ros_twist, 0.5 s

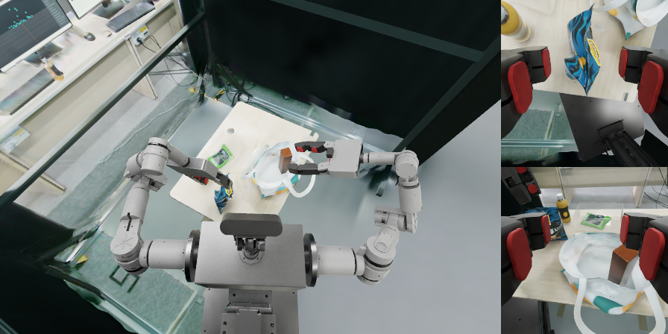R 473 -185 315, 25 86 -45, 94 -32 -10, 106. L 366 182 238, 14 -28 -95, -29 -93 23, 106. Camera -132 -13 1346, 47 3 -88, 4 -100 -1

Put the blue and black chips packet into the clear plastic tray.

right_twist: {linear: {x: -0.244, y: -0.126, z: 0.086}, angular: {x: -0.10, y: -0.12, z: 0.20}}
right_gripper: {position: 0.106}
left_twist: {linear: {x: 0.000, y: 0.000, z: 0.000}, angular: {x: 0.00, y: 0.00, z: 0.00}}
left_gripper: {position: 0.106}
